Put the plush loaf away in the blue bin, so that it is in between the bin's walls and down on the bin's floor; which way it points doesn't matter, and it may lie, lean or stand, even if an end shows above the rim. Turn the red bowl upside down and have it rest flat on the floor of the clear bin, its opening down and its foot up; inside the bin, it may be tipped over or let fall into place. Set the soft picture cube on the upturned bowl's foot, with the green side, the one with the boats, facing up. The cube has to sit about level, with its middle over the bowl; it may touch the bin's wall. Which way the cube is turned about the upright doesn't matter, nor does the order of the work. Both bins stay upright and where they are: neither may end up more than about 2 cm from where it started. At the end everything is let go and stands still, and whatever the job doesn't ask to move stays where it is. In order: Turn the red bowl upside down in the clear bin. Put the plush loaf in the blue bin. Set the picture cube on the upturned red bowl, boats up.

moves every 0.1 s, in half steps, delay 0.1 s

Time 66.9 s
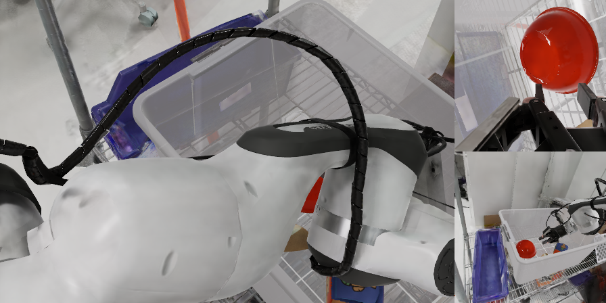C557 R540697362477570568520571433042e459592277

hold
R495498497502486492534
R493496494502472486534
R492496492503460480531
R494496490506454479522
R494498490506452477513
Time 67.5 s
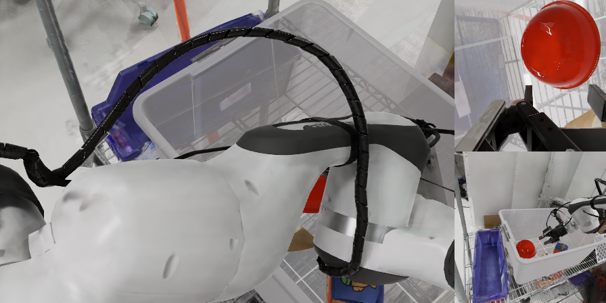C557 R538696361472571565533570437066e459593276

R496500491507452475505
R496502491507452475500
R496502491508450475500
R496502491508450475500
R496504491508450475500
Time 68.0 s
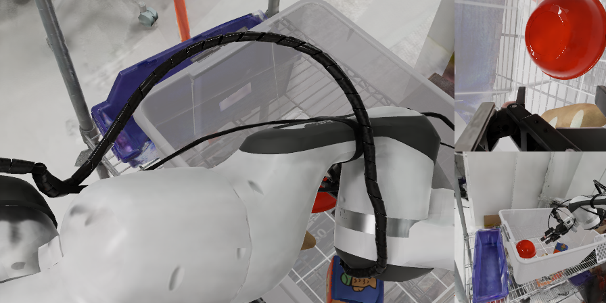C557 R537696358464573557560565454075e461597276

R496504491508450475500
R496504493508450477500
R496504493508450477500
R498504493508450477500
R498504493510450476500
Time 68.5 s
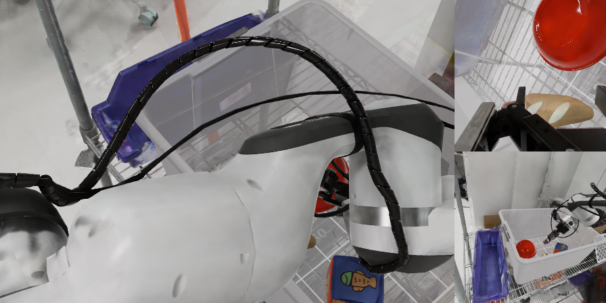C557 R535696355458577548580557480075e462601276

R498504493510450476500
R495504495510450478500
R495504495508450477500
R495504497508450477500
R495504497508448477500
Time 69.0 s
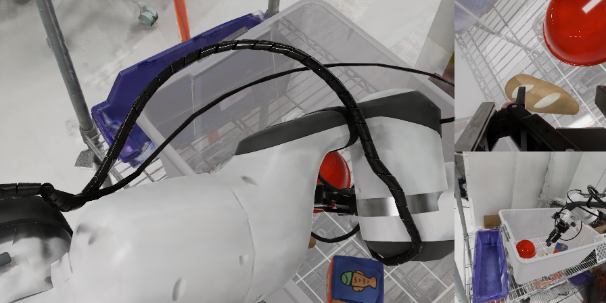C557 R535696352455580539589545509075e462605276

R492504498508448477500
R492504500507448479500
R491504502507446479500
R493504502507446479500
R493504502509446480500
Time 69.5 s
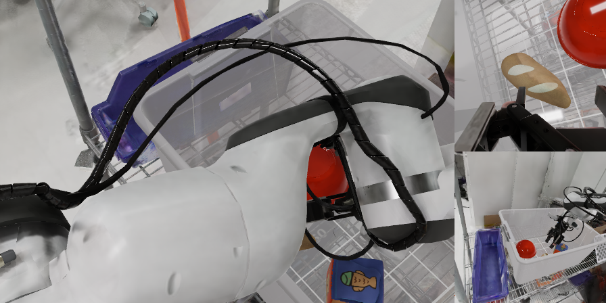C557 R534697350455585529586532540075e462606278

R493504502509446480500
R494504500507446481500
R494502500507446481500
R493502502507446481500
R493500504506446483500
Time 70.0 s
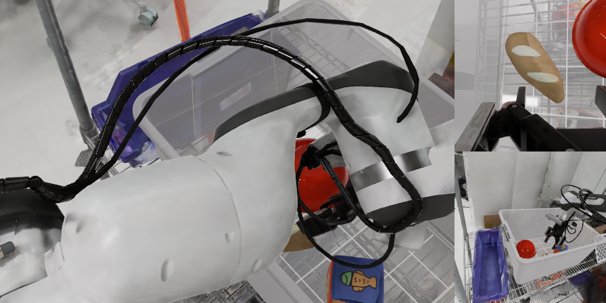C557 R534697348457588519571520568075e461607280

R495500505506446483500
R495498505505446483500
R495496505505444483500
R494496507505444483500
R496494507504444485500
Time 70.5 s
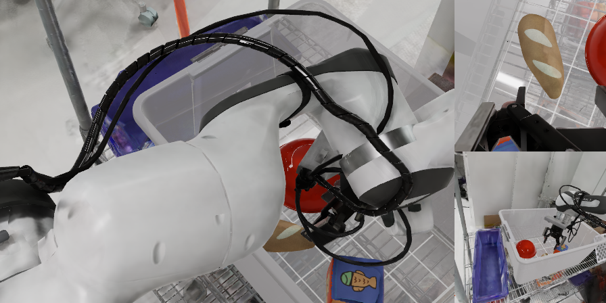C557 R533699347461592509546511588075e460607282

R498492508504444485500
R500490508503460488500
R499490510503476490500
R500490508502488494500
R500492508502492494500
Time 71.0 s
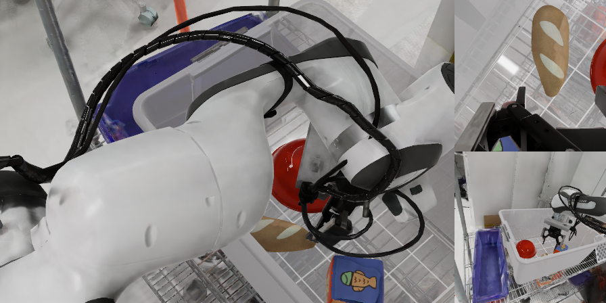C557 R533699347465594501523507597075e458607284

R500492508502494494500
R500492508502496494500
R498494506
R495496503
R494498498
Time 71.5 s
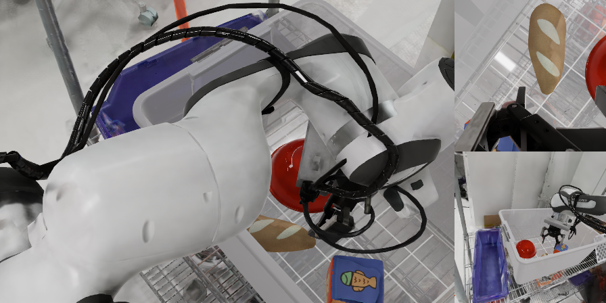C557 R534698349467594502521505598075e458606284

R495500495
R497502495
R499502496
hold
hold
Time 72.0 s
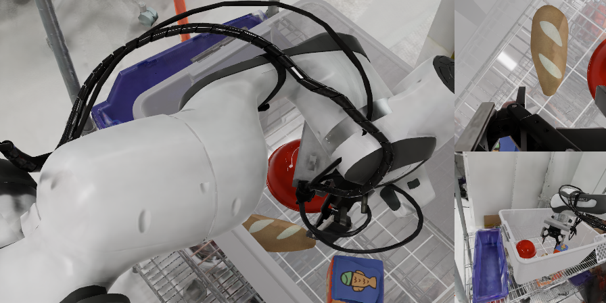C557 R533698348467594501521506598075e457603285

R501500504
R501500504
R501500504
R501500504
R501500504
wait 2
R491528504499500502500
R481554503
R476564504
R474574504
R475570502
